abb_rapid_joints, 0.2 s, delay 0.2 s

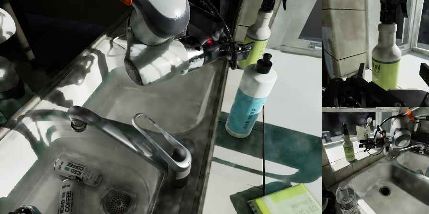R joints -11 24 18 -102 115 130 41, 781 208 212, 64 77 -2, 77 -64 -1, 88. Camera 744 -413 515, -21 67 -71, 95 31 1
MoveAbsJ [-10.8,24.1,17.9,-101.6,114.9,130.5,41.2], vmax, fine, tool0;
g_MoveTo 88.2;

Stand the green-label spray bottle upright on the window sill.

MoveAbsJ [-10.7,23.4,17.6,-102.1,115.1,130.0,41.2], vmax, fine, tool0;
g_MoveTo 88.1;
